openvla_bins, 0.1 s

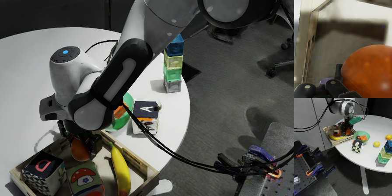R -188 157 1017, 0 75 66, 84 36 -40, 69. Camera 830, 0 -75 -66

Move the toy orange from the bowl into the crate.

128 128 128 128 128 128 86
